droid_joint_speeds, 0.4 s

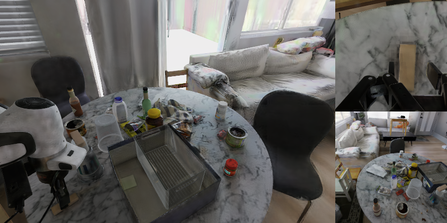R joints 3 -2 -18 -169 -4 160 -1, 271 -78 35, -16 2 -99, 21 98 -2, 52. Camera 222 -515 583, 68 46 -57, 57 -82 1

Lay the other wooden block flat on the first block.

[0.02, 0.00, -0.03, 0.00, 0.00, 0.00, 0.00, 0.41]
